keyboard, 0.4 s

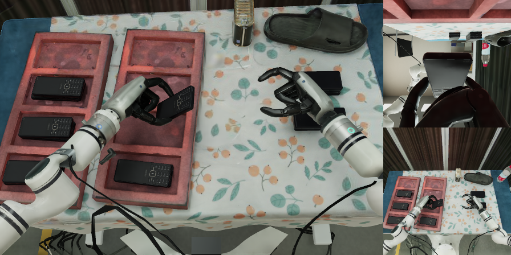R 122 726 419, -96 -28 2, 2 0 100, 65, tips -37 85 125, -51 139 138, -41 82 79, -53 83 61, -69 81 50. L -82 759 414, 98 19 -4, 5 -3 100, 53, tips 35 86 122, 58 130 138, 53 77 89, 60 78 64, 75 77 52. Camera 890, -4 90 43, 100 4 0

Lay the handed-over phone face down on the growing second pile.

R> a62 r17 s5 j14 z10 L> d58 r22 k1 q2 l29 x13
